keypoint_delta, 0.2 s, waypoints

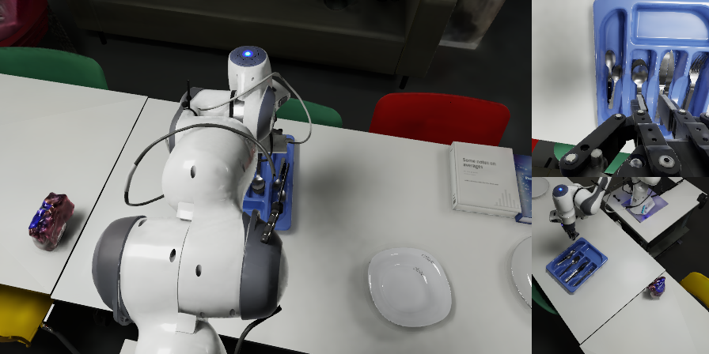R -18 861 642, 4 100 8, -100 4 3, 20. Camera 1110, 0 84 55, 100 0 0

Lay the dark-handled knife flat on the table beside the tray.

R483521549491500490500499492
